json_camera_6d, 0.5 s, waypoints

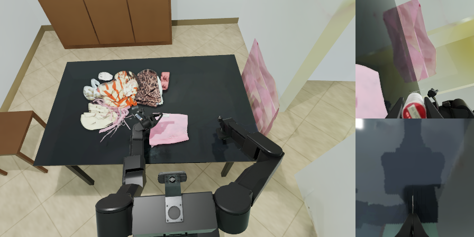R 292 127 1344, 2 57 82, 96 -23 14, 0. L -105 -20 1313, 79 -50 37, 24 -30 -92, 19. Camera 1211, 0 -55 -84
{"right": {"position": [0.292, 0.127, 1.344], "rotation": [-0.271, -0.787, 0.554, 0.962, -0.233, 0.139], "gripper": 0.000}, "left": {"position": [-0.105, -0.020, 1.313], "rotation": [-0.568, -0.814, 0.120, 0.239, -0.302, -0.923], "gripper": 0.019}}

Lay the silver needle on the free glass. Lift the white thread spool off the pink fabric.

{"right": {"position": [0.295, 0.117, 1.345], "rotation": [-0.263, -0.799, 0.541, 0.965, -0.225, 0.136], "gripper": 0.000}, "left": {"position": [-0.093, -0.028, 1.323], "rotation": [-0.606, -0.770, 0.199, 0.100, -0.322, -0.942], "gripper": 0.012}}
